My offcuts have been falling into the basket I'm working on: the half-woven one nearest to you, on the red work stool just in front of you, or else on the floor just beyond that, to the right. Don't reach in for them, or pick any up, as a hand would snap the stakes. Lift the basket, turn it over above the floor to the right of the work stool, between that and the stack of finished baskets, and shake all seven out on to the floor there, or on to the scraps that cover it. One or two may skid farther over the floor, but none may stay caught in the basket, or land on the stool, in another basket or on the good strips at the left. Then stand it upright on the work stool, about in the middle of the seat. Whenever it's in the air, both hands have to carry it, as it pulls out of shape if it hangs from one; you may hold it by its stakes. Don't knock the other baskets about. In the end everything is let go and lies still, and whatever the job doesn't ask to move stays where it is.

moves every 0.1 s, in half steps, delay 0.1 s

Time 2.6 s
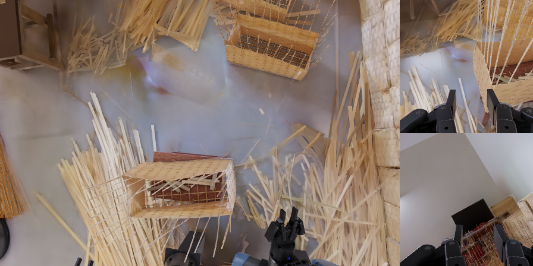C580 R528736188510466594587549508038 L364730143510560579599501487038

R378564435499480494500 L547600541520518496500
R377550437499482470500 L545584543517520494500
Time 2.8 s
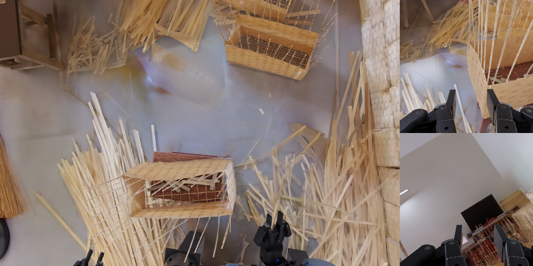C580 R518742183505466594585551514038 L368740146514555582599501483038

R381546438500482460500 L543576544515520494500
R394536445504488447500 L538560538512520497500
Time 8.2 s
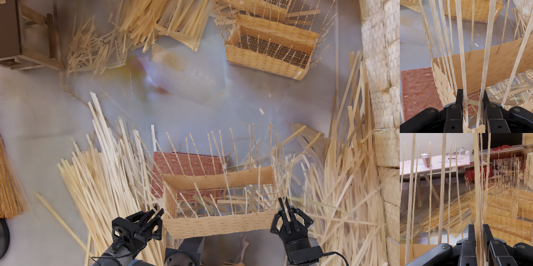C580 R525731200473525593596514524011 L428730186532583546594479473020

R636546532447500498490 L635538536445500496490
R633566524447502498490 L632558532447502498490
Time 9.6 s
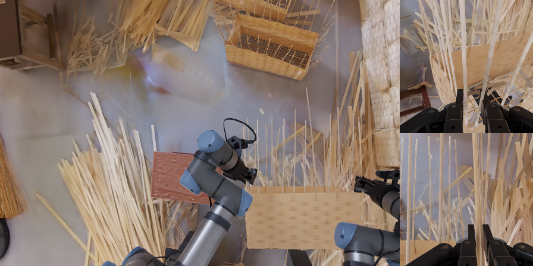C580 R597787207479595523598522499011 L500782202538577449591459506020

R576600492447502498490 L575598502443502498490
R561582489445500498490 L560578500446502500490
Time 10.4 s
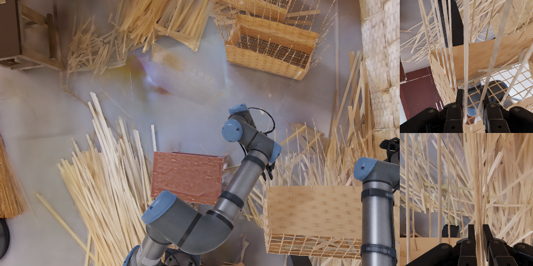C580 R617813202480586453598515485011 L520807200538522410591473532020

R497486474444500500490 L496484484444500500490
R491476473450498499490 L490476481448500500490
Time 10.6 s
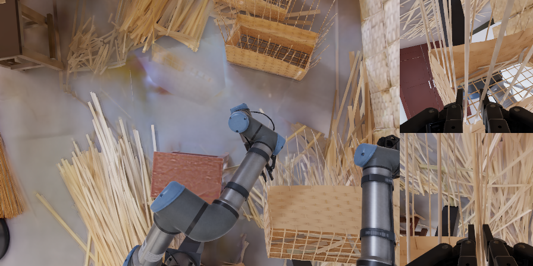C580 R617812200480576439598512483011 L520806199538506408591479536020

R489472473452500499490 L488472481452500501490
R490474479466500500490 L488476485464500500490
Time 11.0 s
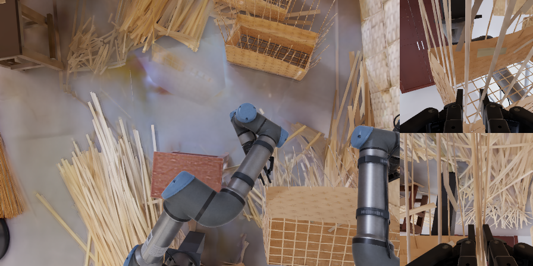C580 R615808195480557420598507481011 L518801196538480410591489541020

R498416496510500499490 L497418492510500501490
R500466500506500499490 L502468498506500499490
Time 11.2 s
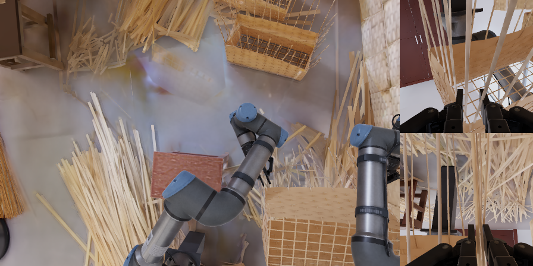C580 R615804195481556420598506481011 L517797196538479410591490541020

R500546502490500499490 L500544504490500501490
R500532500494500501490 L500530502494500501490
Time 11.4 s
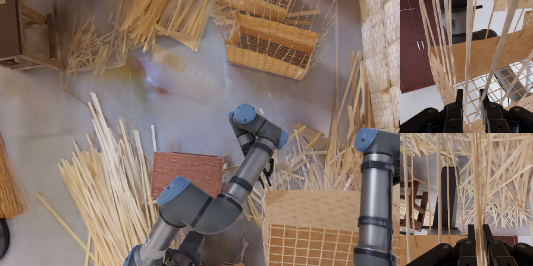C580 R615800195481558421598507481011 L517794196538481410591489541020

R500452498510500501490 L500452496508500501490
R500468500508500501490 L502468496506500499490
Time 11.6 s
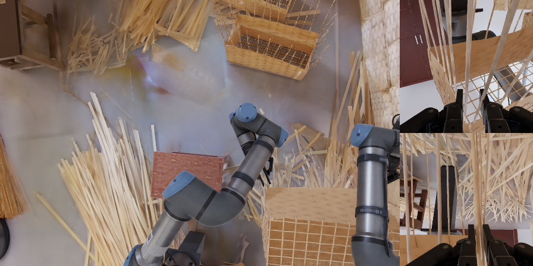C580 R615804195481556419598506481011 L517797196538479410591490541020

R502546502492500501490 L502546502490500499490
R500572502486500500490 L500570504486500500490
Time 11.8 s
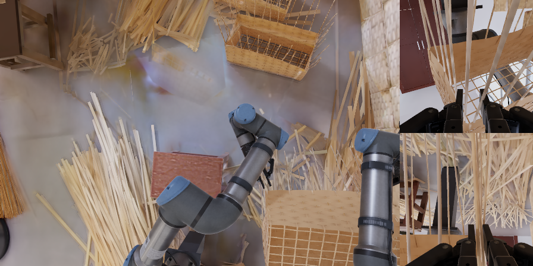C580 R615800194480558421598507481011 L517794195538481410591489541020

R500530500494500499490 L500530502494500501490
hold
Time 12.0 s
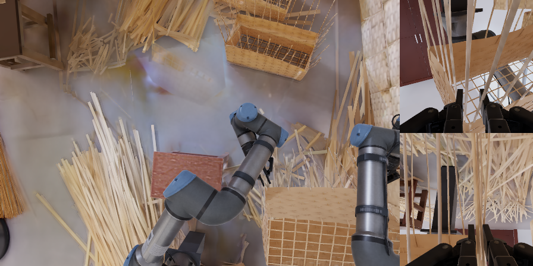C580 R615807195480554418598506481011 L517800196538477411591491541020

hold
hold
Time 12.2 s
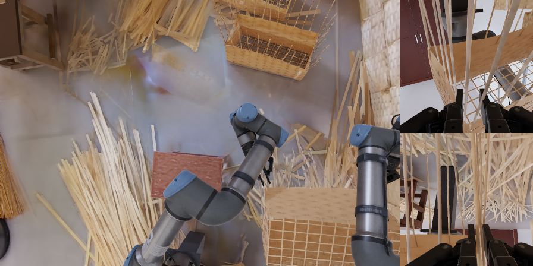C580 R615807195481554418598506481011 L517800196538477410591491541020

hold
R490492501510500501490 L492492497510500501490
R482486502520500500490 L481484492520500500490
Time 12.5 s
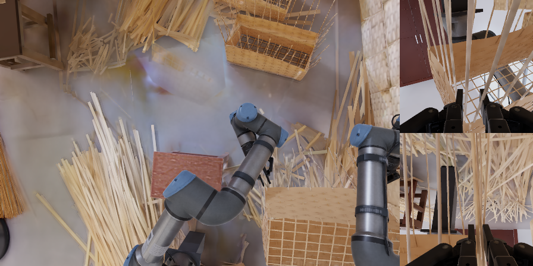C580 R615807195481554418598506481011 L517800196538477410591491541020

R460468504540498502490 L461466488540498500490
R447456508552498500490 L448454487552498500490
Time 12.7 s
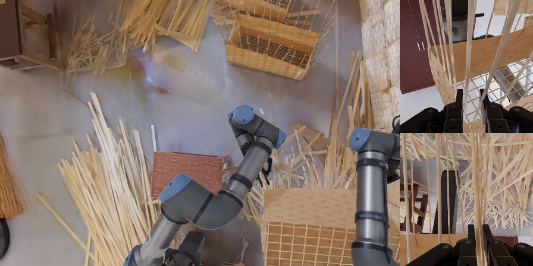C580 R614806195481559421598507481011 L516799195538482409591489541020

R435442511562498501490 L437438491561498502490
R435438515562498501490 L435434497562500501490
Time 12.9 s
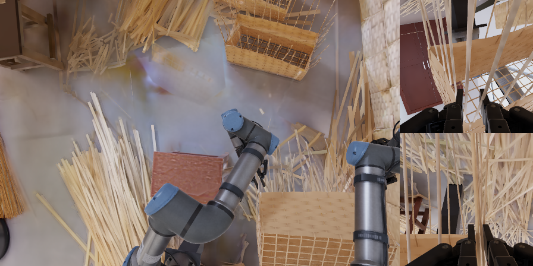C580 R608801195481573435598511484011 L510794194539501408590481538020

R432430519563498503490 L432430501562500501490
R430424524563498503490 L430426505563498503490
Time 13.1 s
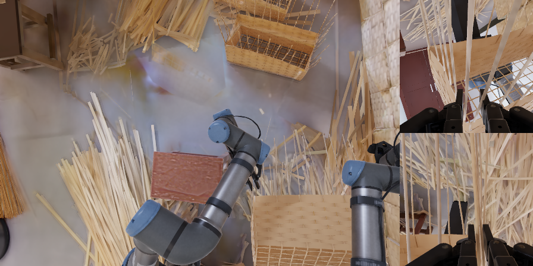C580 R602795197481585450598514486011 L504788194539519410590474534020

R426420526561500504490 L427422510561498504490
R425416530561500502490 L425420512561498504490
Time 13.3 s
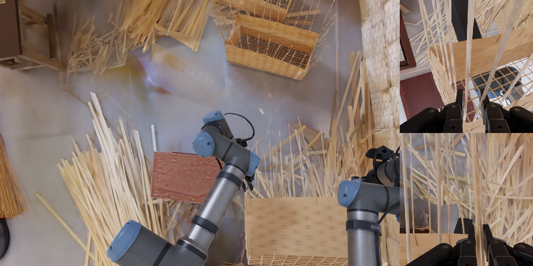C580 R597790198480591463598517489011 L499783194539533414590470530020

R421412531563500503490 L421416514563500503490
R419408533563500503490 L419414517563500503490
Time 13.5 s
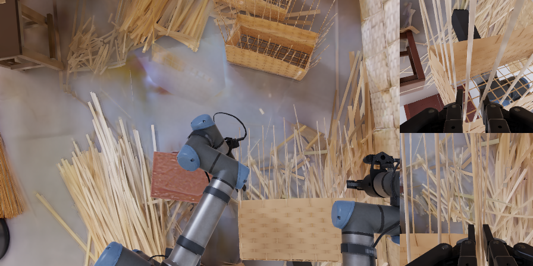C580 R589781202480597486598520494011 L491774195539553425591465523020

R415406531563500503490 L418414519563500503490
R413402533563500503490 L414414519563500503490
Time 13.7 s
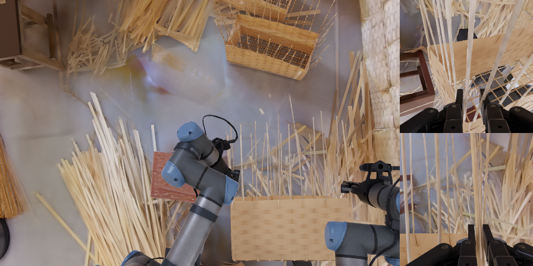C580 R583775204479598501598521497011 L486768196539564433591462517020

R409404530563500503490 L411416518563500503490
R408406528563500503490 L409416518562500501490
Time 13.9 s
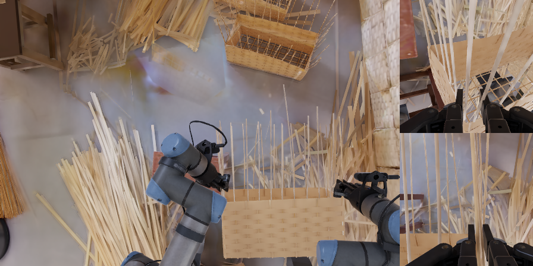C580 R573764207478594525597522502011 L476758199538578451591460508020

R404410522562500501490 L405422514561500504490
R400410521563500503490 L401424513563500503490
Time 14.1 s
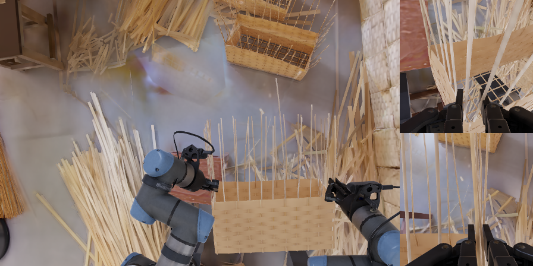C580 R565755210477587543597522507011 L468751200538587467592460500020

R395418513561500504490 L396430507563500503490
R394422509561500504490 L396436503562502501490
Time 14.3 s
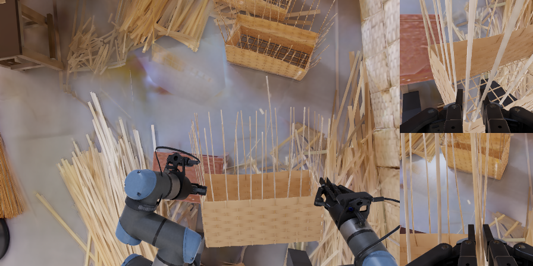C580 R556747212476577559597521511011 L458744201537592485592462492020

R389432498562500501490 L391446498562502501490
R387436494562500501490 L389452494563500503490
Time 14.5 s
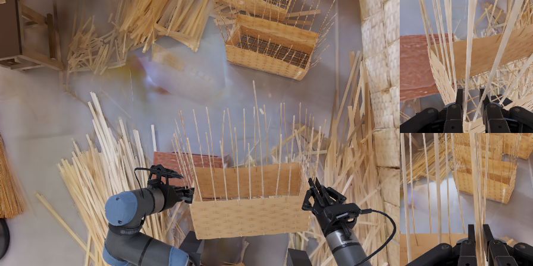C580 R546740212476564573597520515011 L449739201536593503592465484020

R381450483561500504490 L382464485563500503490
R379456477561500504490 L381470479563500503490
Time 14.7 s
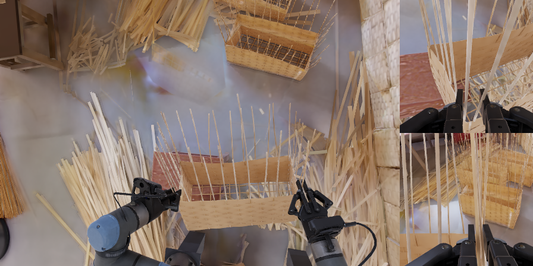C580 R536735212476548584597517518011 L439735200535591521593469478020

R371474462561500504490 L374488467563502503490
R368482454562500501490 L369496462563502503490
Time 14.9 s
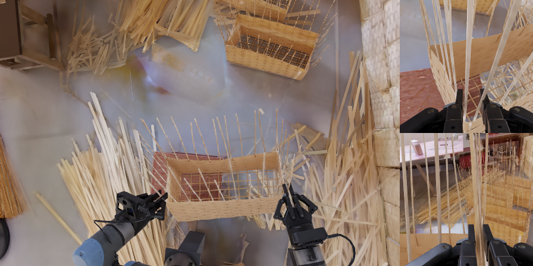C580 R528732210475535590597515521011 L430733199535587534593473474020

R374502447557500502490 L366516452561502502490
R413508461538502500490 L414514469538500500490
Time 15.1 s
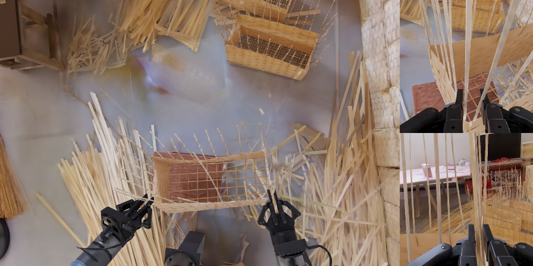C580 R516730206475517595597512523011 L419732195534579551593480469020

R421516458534502500490 L416524465536500502490
R451510471524502501490 L452512481520500502490
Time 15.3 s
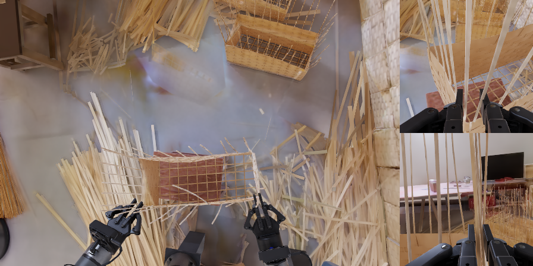C580 R505730201475500597597508524011 L408734191535569564593486465020

R423530454530500501490 L424534464530500503490
R424540448532504501490 L425544462530502501490
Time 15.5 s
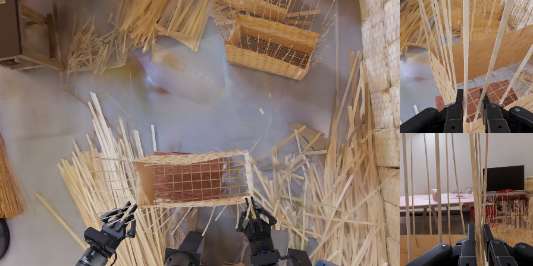C580 R499732198476491597597506525011 L402736188534563570593490464020

R407560438536502498490 L408566450534502500490
R422564444530502499490 L423568454528502501490
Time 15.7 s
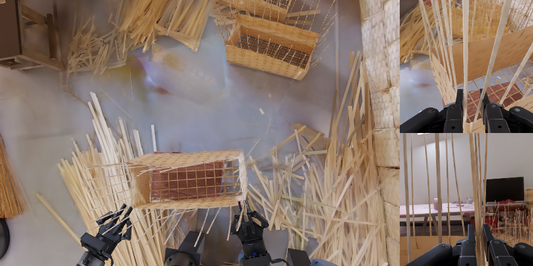C580 R494734194476484596597505525011 L396739186534558574593493463020

R445564460520500500490 L448566467518502500490
R458562468514500500490 L459564474514500500490
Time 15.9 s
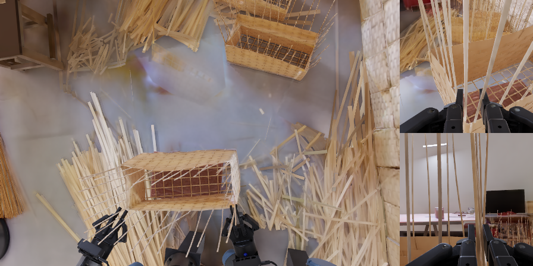C580 R486741188477473593597502524011 L388746180535549580592497462020

R478552482508500499490 L480552486508502499490
R487542487 L489544491
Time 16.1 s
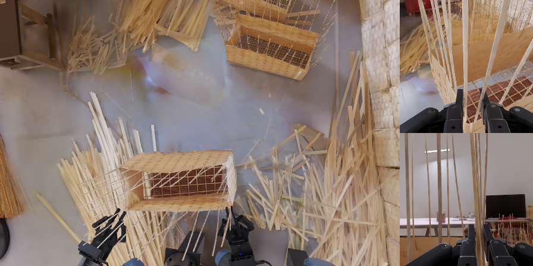C580 R483745186477470593597501524011 L385750179535547581592498461020

R496522496 L498524498
R496510498 L500510500
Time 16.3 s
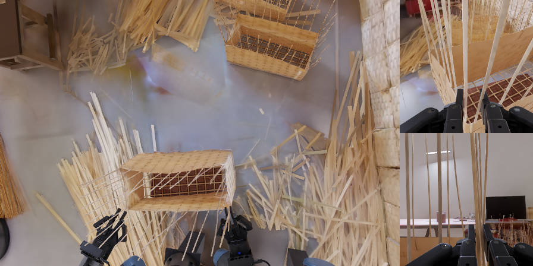C580 R482749185477468592597501524011 L384755178535545582592499461020

hold
hold
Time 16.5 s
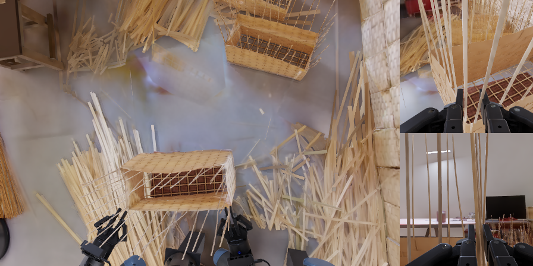C580 R482751185477468592597501524011 L384756178535545582592499461020

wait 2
R498506496498500500490 L498502498498500500490
R497510492494500501490 L495502494494500503490
R495512492494500501490 L495504494494500503490
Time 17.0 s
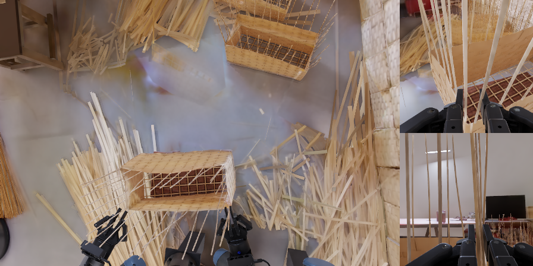C580 R482751184478469592597501524011 L384756177535546582592498461020

R497510494494500501490 L498504496
R498506498498500500527 L498504498498500500518
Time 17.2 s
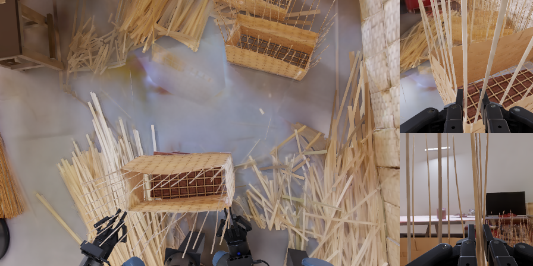C580 R481752184478471593597502524011 L383756177535548581592498461020

R500504498498500500527 L500504498498500500518
R500500498500500500527 L498502500498500500518
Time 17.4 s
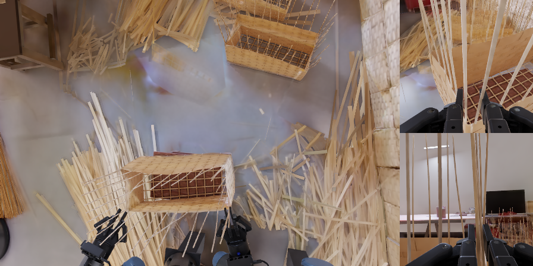C580 R481753183478472593597502524016 L383757176535548581592498461023

R500500498500500500516 L498500500500500500511
R504500479 L490500483
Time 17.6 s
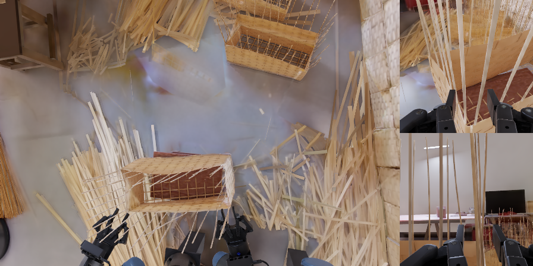C580 R481753183478472593597503524036 L383757176535549580592498462038

R508500461 L484500463
R514500442 L476498446
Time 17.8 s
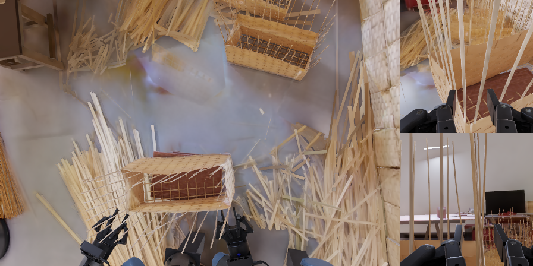C580 R482753182478471593597503524038 L382757174535548580592498461038

R515500438 L474498442
R514500444 L476498448
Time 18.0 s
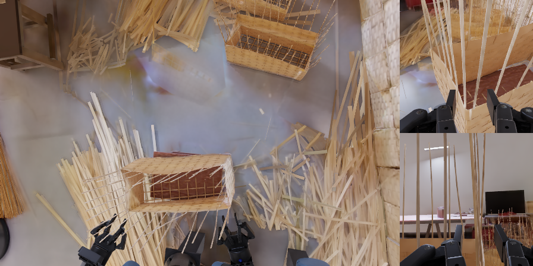C580 R483753176478471593597503524038 L380757169535548580592498461038

R509502453 L479500458
R505502475 L489500477
